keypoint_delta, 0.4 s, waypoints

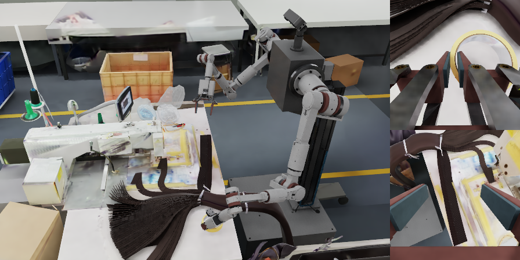R 45 1008 1629, -14 82 -55, -97 0 25, 77. L 45 1210 1017, -33 82 47, 82 0 58, 10. Base. Camera 1277, 0 56 83, 100 0 0

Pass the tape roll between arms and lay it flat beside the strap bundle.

R500500500504500499495500501 L522514472489500493507501504 B500500501
